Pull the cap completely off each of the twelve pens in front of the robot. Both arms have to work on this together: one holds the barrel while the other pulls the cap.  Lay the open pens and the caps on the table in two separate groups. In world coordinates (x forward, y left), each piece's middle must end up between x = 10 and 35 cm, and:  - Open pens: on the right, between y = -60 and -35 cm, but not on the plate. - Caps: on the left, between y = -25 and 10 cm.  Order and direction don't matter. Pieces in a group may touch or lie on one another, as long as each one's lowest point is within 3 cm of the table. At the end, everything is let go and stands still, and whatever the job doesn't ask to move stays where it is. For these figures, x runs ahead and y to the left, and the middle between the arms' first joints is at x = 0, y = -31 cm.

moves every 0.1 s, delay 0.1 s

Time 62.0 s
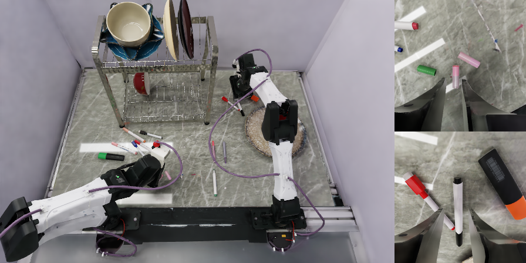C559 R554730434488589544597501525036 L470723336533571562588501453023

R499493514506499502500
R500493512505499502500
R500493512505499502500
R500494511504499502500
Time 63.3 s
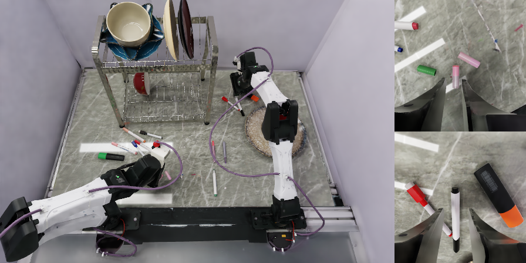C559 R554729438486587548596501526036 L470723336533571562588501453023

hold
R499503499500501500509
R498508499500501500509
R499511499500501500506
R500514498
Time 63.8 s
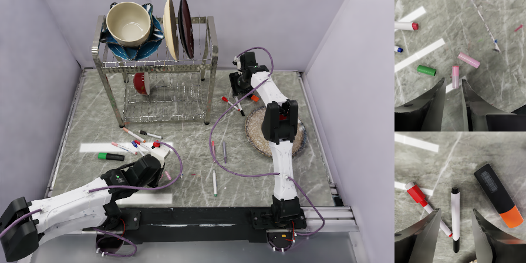C559 R554729438486586548596501526045 L470723336533571562588500453023

R500516497
R500515497
R500514498
R500513498
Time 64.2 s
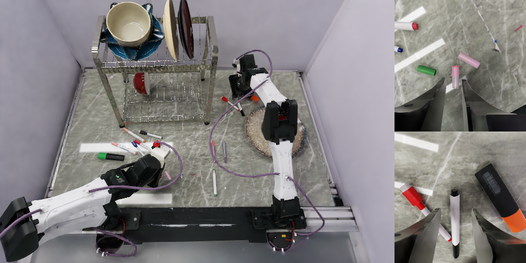C559 R554732437486587548596501526045 L470723336533571562588500453023

R500510498
R500506499
R500505499
R500505498
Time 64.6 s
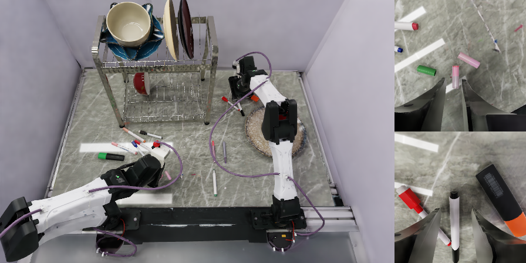C559 R554734438486586548596501526045 L470723336533571562588500453023

R500505497
R500505497
R500503497
hold
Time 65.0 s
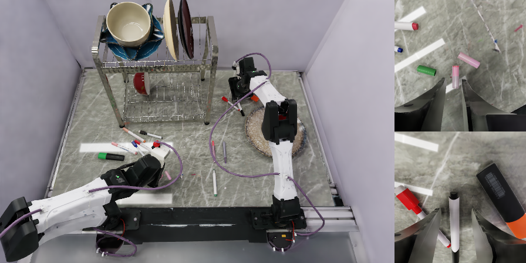C559 R554735437486587548596501526045 L470723336533571562588500453023

hold
hold
R500500498
R500500497
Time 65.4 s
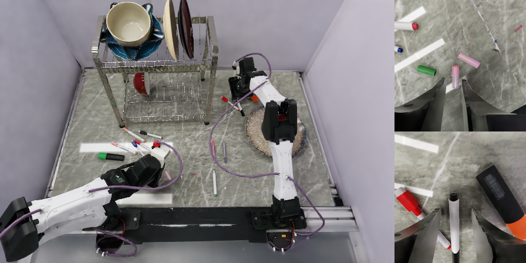C559 R554735438486586549597501526045 L470723336533571562588500453023

R500500497
R500502497499500500460
R500505498499500500460
R499506497499500501469
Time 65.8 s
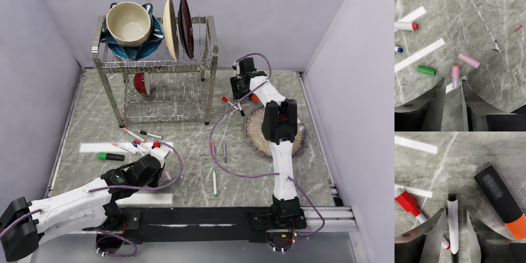C559 R554735438487586549597500525012 L470723336533571562588500453023

R498508497498499501489
R498507497498499501489
R498507497498499500489
R498495497
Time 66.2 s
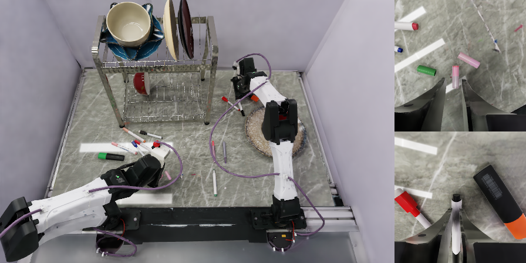C559 R554735438487586550597500525012 L470723336533571562588500453023

R499484497
R497472489498502501490 L504500501499499498538
R494462483498504501490 L507499502499499495538
R490459474500507501490 L517497505497497489526
R486458465501508501490 L525495506496495483500
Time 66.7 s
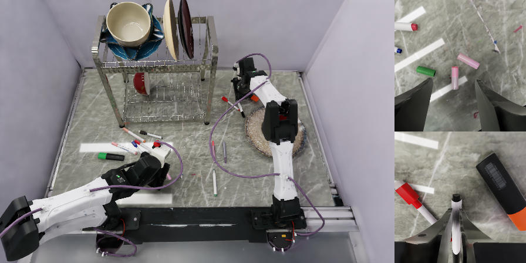C559 R553733433488588545598502522012 L471722336534570562588498453061

R485464460503509500490 L532494508495494478500
R486470463504509500490 L536492509494493475500
R487477466505510500490 L538490510494493473500
R488480470506511501490 L539491510493493473500
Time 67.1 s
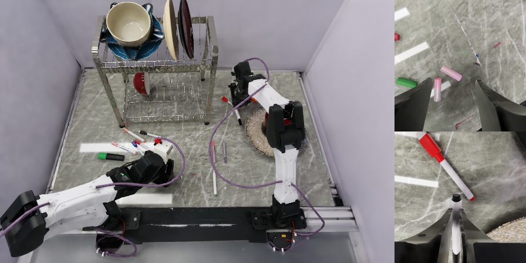C559 R548728416492590542599502516012 L480722338543566561589480458061

R488481470507511501490 L538490510492493472500
R487479471508511501490 L538490510492494472500
R486478472508511501490 L538489510492494472500
R485478472508512501490 L538489509492495472500
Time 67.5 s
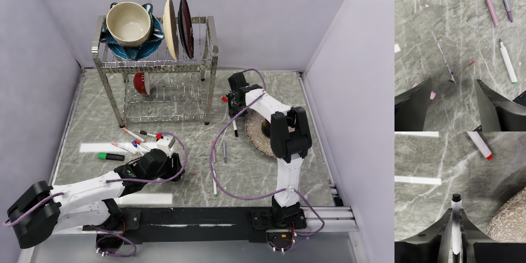C559 R545727402496591542600501507012 L490720342554560560584458466061

R486480472508512501490 L537489508491495472500
R487483469507512501490 L537488508491496471500
R488484469506512500490 L536488509491496471500
R488484469506513500490 L536487509490497471500
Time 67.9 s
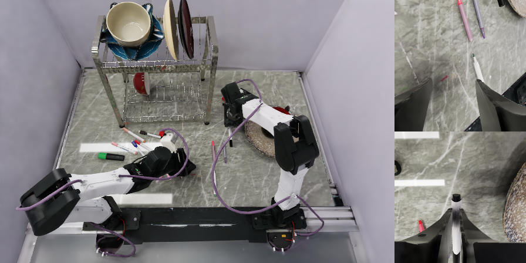C559 R540725389500590543600501499012 L501719344563551558574437475061

R489484468506513500490 L536487508490497472500
R490486464505513500490 L536485507490498471500
R493487465504512499490 L535484506491498472500
R495488470504512499490 L534481504493499473500
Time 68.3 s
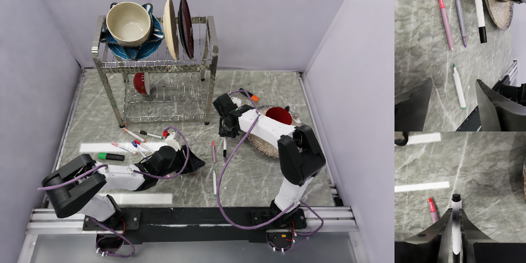C559 R535723378502589546600502492012 L509720346570545556562423485061

R498490475503511499490 L530480503495499476500
R502492485503509498490 L523479501497501481500
R503492488502507498490 L517482499499501486500
R503492490502506498490 L512486498500501490500
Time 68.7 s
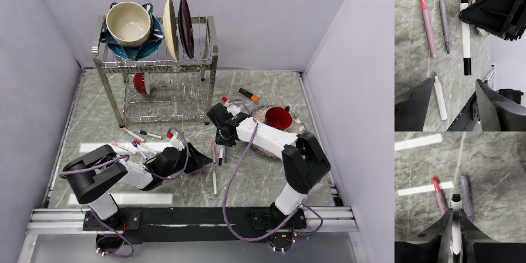C559 R532722369505588547599502484012 L516718348576535556546412492061

R502492489502505497490 L510491497500502494500
R502492490502505497490 L508496497500502496500
R503492492503504497490 L506497498500501497500
R504492493502504497490 L506498497500501497500
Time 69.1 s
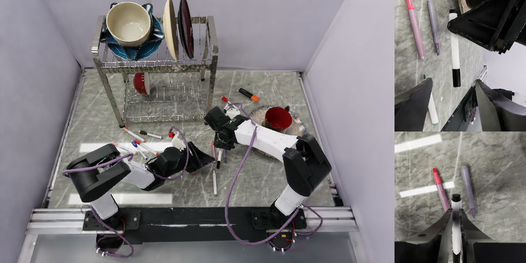C559 R531722366507588546598502481012 L519717348577531555543410491061

R504492493502504497490 L505499497
R503491493502504498490 L505498497
R504492496503503498490 L504498498
R505492498503502498490 L503497498
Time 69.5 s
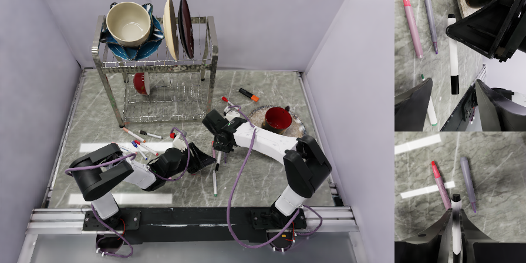C559 R530722363508588546598502479012 L520717347578531554542410491061

R506492501503502497490 L502498499
R505493502502501497490 L502498500
R505493502502501497490 L501498500
R505493502502500497490 L501498499
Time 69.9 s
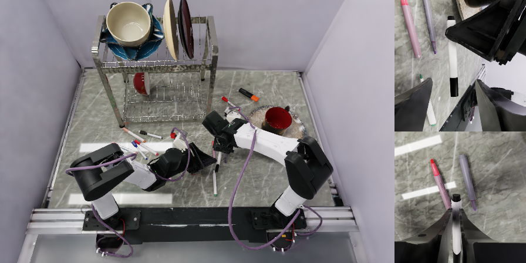C559 R531722363509588546597502477012 L520717347578531554542410491061

R503493502502500498490 L501498499
R501493503
R500494503
R498496503
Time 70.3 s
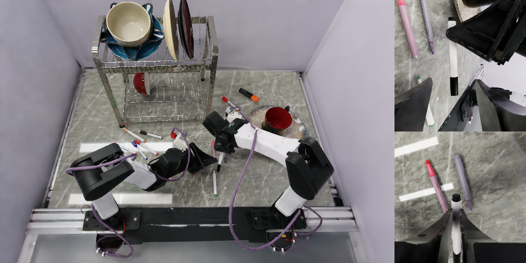C559 R532721362511587547597500477012 L521716347579530554541409490061

R497496503
R497496503
R498497502
hold
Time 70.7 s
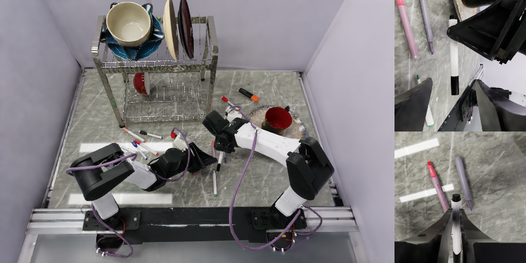C559 R532720363511587548597501477012 L521716347579529554540409490061

hold
hold
L501502494499497500500
L503503489499493500500
L511507489499493500500
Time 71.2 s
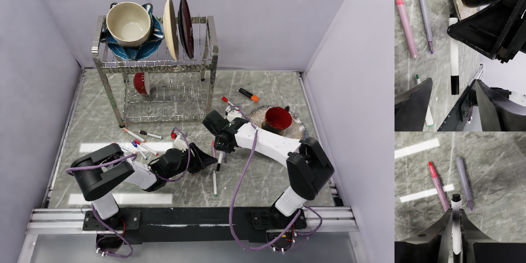C559 R532720363511587548597501477012 L521716346579529554540409491061

L516511494500494500500
L513513502500494501500
L513507507500494500500
L510496507502495498460
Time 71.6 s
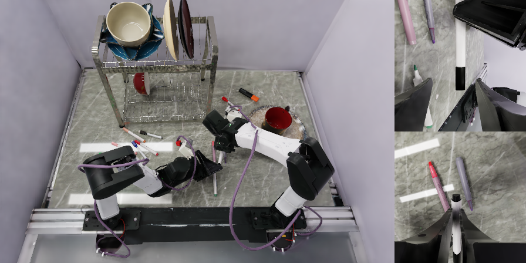C559 R532720363511587548597501477012 L526722341577533555543410494061

L508493507502496497460
L504495506501497498460
L501497505501498499477
L499498505501498500483
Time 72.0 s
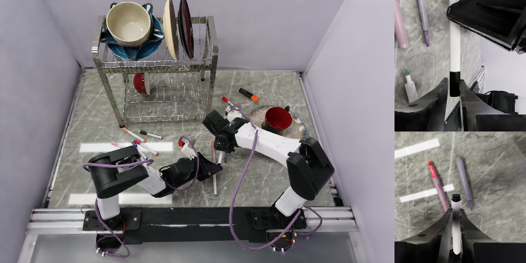C559 R532720363511587548597501477012 L529720342577529557540409493011

L496500505500498501490
L496500505500498501490
L496500504500498501490
R500494508503502501490 L498501495499502502490
R500488515507503501490 L500501488498505503490
R500478526512505502490 L501502478496509504490
R499468536518507503490 L501503468494514506490
R500458546523510503490 L502506458492518507490
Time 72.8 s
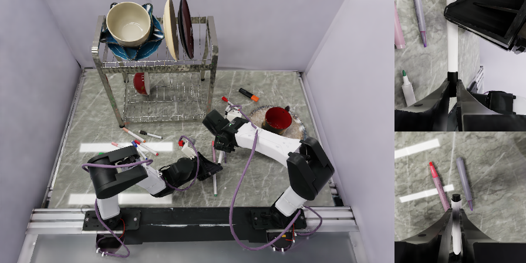C559 R531719364511587549597501478012 L529719342577529557540409493011

R502450555528512504490 L503510447490523508490
R503456565526511505490 L501514437490522508490
R505471561518508504490 L494514441493515506490
R512497542505500500490 L478509462499506511490
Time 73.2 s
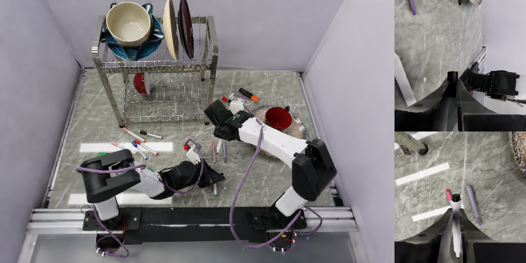C559 R532706378511575565595511470012 L531721327584537540544410491011

R515516525496492495490 L466506481504500517490
R515533504489484493490 L457503507509496523490
R513541490485479494490 L451507520512494527490
R514548481484477494490 L445520525512495533490
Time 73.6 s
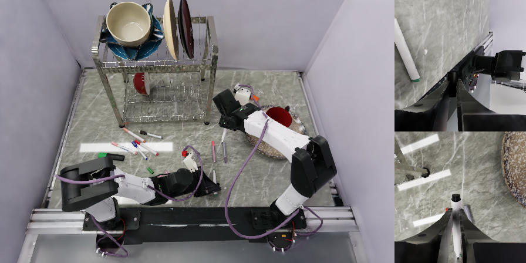C559 R537709384510577563597507477012 L524717323581543541552415487011

R514547477484477496490 L443526528512495536490
R511543479487478498490 L444523528512496536490
R509539482490480500490 L446515528513498534490
R505538489495486501490 L446511528513498534490
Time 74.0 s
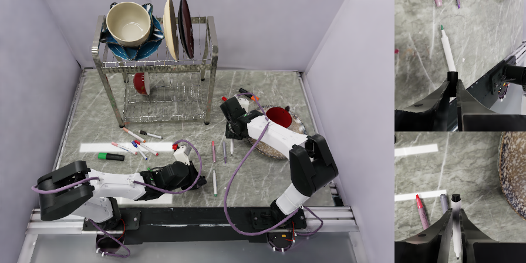C559 R543723376503586550600499496012 L510721331563559550574435482011

R501538494499491502490 L445510528513499534490
R497531500501495503490 L444509527512499534490
R496526503501497503490 L444508527512499534490
R495520506500498502514 L444506527511499534490
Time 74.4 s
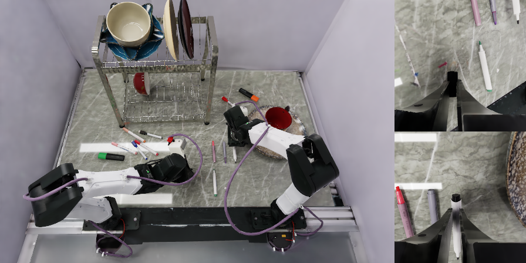C559 R544730374499587550600500503012 L498724339545567559589460479011

R497520504499499501514 L444504527511499534490
R499518501498499500513 L445504527510499532490
R500516499 L445506527509499531490
R501507498 L453516522507500523490
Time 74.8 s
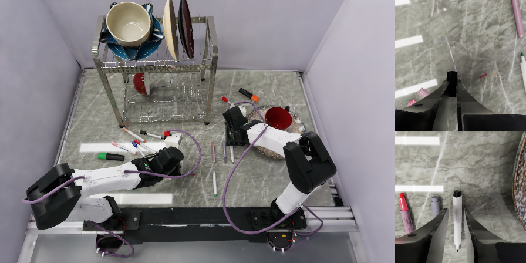C559 R543731376498586551600501503025 L485725347526571566596486478011

R501500497 L462525517504500516490
R502488501497496500500 L474528508502501511490
R503476506496492500500 L482527502501501508490
R504474522497486500517 L492517500501502505514
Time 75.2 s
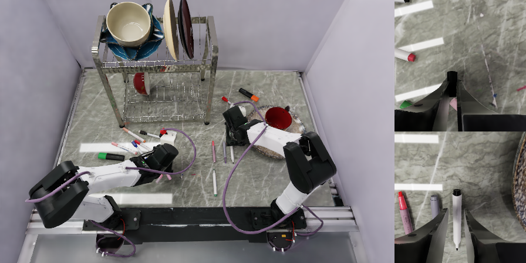C559 R543729376497587549600500506025 L477732351517572568598498478011

R506478533496481500517 L496510500502501503514
R508492537495477499512 L495507499501500503513
R507506537493474498500 L493507498500500503500
R506516535492472497500 L490501497500500504500
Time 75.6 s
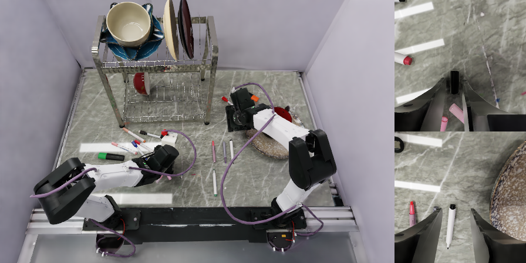C559 R546720390489586550598500521041 L478732352518570569597497477024

R505516535493471498500 L490496496500500504500
R504511538496471499500 L490485496500500505500
R504510539497471501500 L490473496500500505500
R503510539497471501500 L491469498500500504500
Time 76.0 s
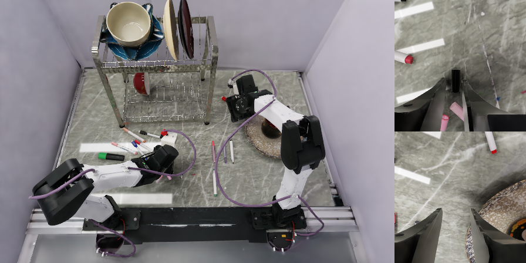C559 R548721403480587545590498543041 L478730352518571569597497477024

R503512539497471501500 L492472498500500504500
R503517536497471502500 L489486496499500505500
R502521531497473502500 L487498494497500507500
R501521519497478503500 L488501495498500506500
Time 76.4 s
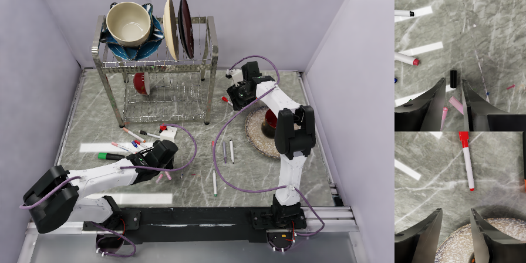C559 R551721418470586541578497563041 L478723352519570569597496477024

R498526511496484503500 L490499497499500505500
R496528505496489503500 L492498498500500504500
R496529506496493503500 L493497499500500504500
R497528506497495503500 L494497500500499503500
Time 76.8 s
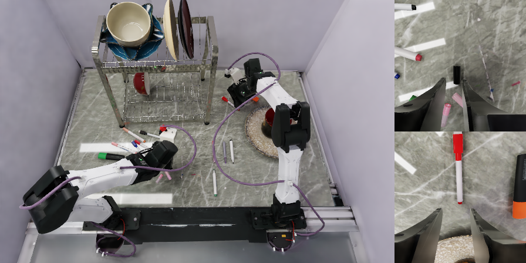C559 R551725421466587537570497571041 L477724351517571568597498477024

R497524506497496503500 L496497501
R498521505498497504500 L497498501
R497519506499498504500 L498499500
R497520504499498504500
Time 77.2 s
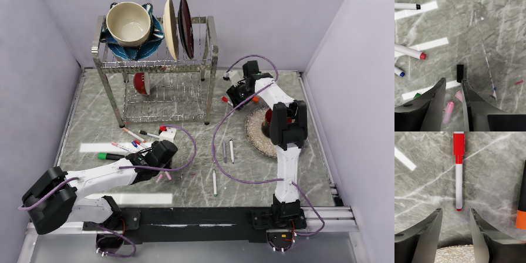C559 R551729422466587534568498573041 L476723351515571568597501477024

R497522504499499504500
R497524503498499504500
R497524501498499503500
R498523499497499503500
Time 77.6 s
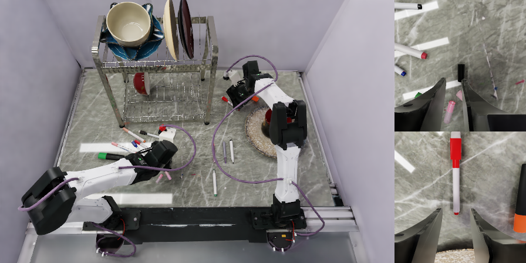C559 R551730423465587536568497573041 L476723351515571568597501478024

R498521498497499503500
R498520497497499503500
R498521497496499503500
R498521496496499503500
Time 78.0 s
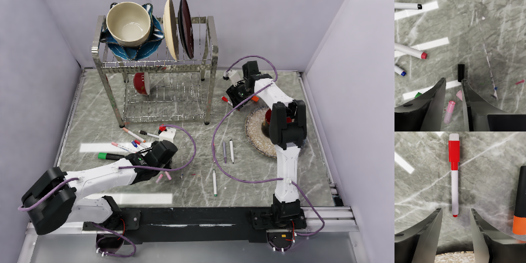C559 R551730424465586537568497573041 L476723351515571568597501478024

R499519496496499503500
R500513496497499502500
R500504499
hold
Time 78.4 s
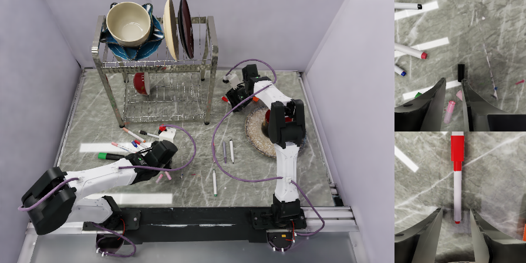C559 R551735423463587533568501574041 L476723351515571568597501478024

hold
hold
hold
R500503500500500500460
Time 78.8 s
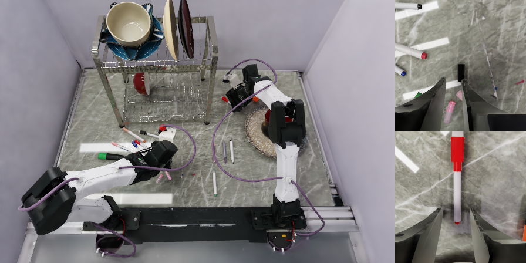C559 R551735423462586533567501574041 L476723351515571568597501478024

R500505500500500500460
R500506500500500500474
R500508498499500500494
R500508498499500500494 L503499502501499498537
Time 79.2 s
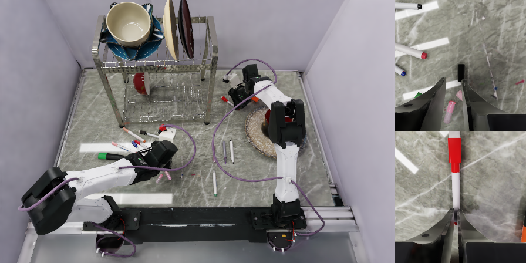C559 R550735424462586534567500574008 L476723351515571568597501478024

R501507497498500499494 L506498504501498496537
R501496496 L512495508501494490525
R501485496 L518492512501491485500
R500474490497502500494 L523491515501489481500
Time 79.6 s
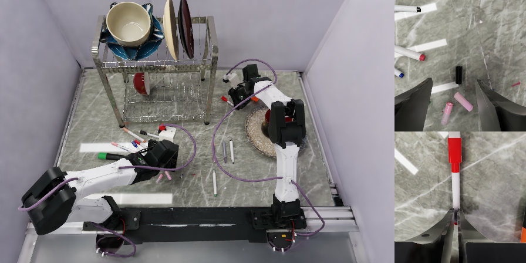C559 R550735424462586534567500574008 L477722352517570569598497480061

R498462486497504502494 L525491516501488479500
R493458477497505503494 L526491517500487477500
R489453469498506504494 L527490517500487476500
R486454461499507505494 L528489518500487475500
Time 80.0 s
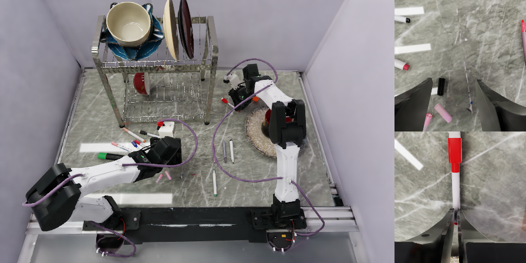C559 R551732419462588530569505572008 L484718357521565573597478492061

R482459457499507505494 L529489517500488475500
R479466457500507506494 L528489517499489474500
R478471460500507506494 L528488517499489474500
R479472463501508506494 L529488517499490473500
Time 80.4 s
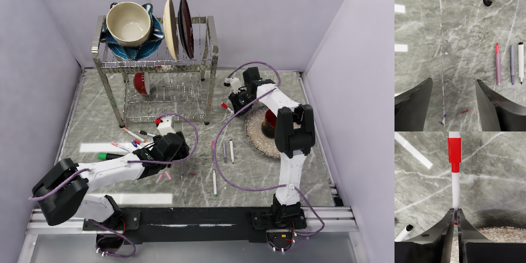C559 R547726404461588527572511568008 L491716362525559577591458503061

R479471465502508506494 L530487517499490473500
R479471465502508507494 L530487517498491473500
R480471465502508506494 L529487518498491473500
R481472465502508506494 L529486518498492473500
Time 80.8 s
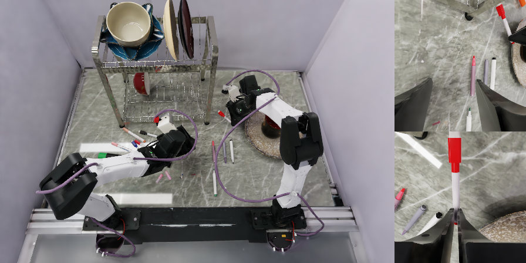C559 R543723392459587526575515564008 L497713366529554579581442511061

R481474465501508506494 L529487518498492473500
R481476464501509506494 L529488517498492473500
R482477464501509506494 L529488517498493472500
R483478466501509505494 L528491516498494473500
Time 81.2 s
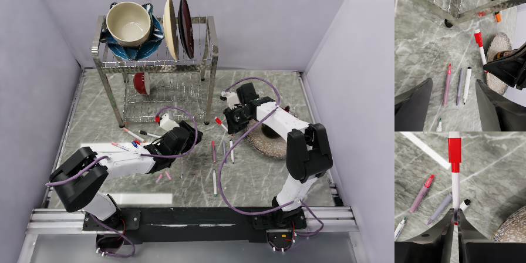C559 R537719378456586526577521559008 L505710372533548582562424520061

R486479471501509504494 L526492514498495475500
R489481478502508503494 L523494512498496479500
R493485487502507502494 L517494507499498484500
R495487490502506502494 L514495505499500489500
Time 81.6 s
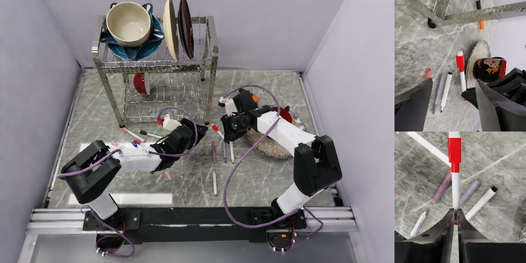C559 R533716369454585526579525556008 L511709376536543583546414524061

R496487491502506501494 L512497502500501492500
R496488490503505501494 L511500502499502495500
R495486490503505501494 L510503501499502496500
R496487492503504501494 L509504501499502497500
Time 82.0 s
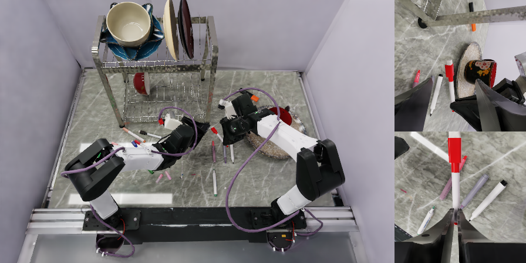C559 R532716366454585526580527553008 L512708377536540584541412524061

R497487493503504501494 L509504500499502497500
R497489493503504501494 L509504500499502498500
R498489493503504501494 L508503500499502498500
R498489495503504501494 L507502500499502498500
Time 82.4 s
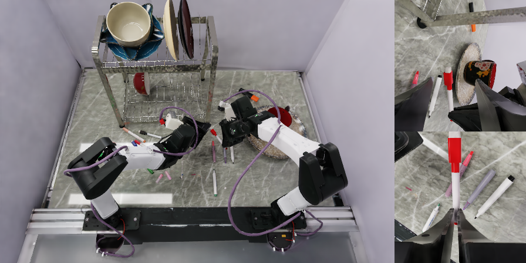C559 R531715363454585526581528552008 L513709378536540584540412525061

R499489499504503500494 L506503499499502498500
R499490501504503500494 L505504498499502498500
R499490501504503500494 L505504498499503498500
R500490501504502500494 L505504498499503499500
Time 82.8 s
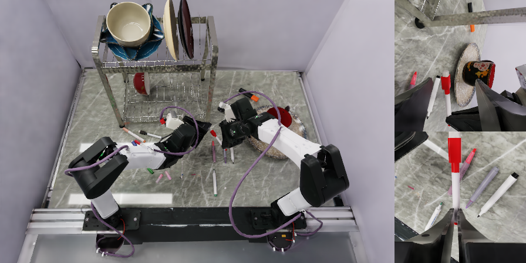C559 R531715362454585526581529551008 L514709378537540584539411525061

R500490501504502500494 L504504498
R500491501504502500494 L503503498
R500494501
hold
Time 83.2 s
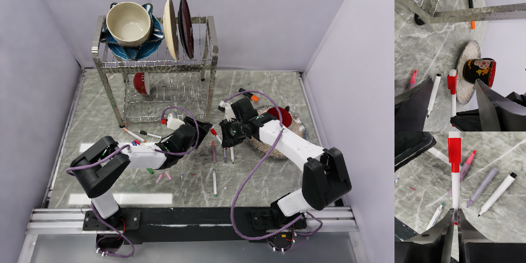C559 R530712362454584530582527551008 L515710378539540583539411525061

hold
hold
hold
hold
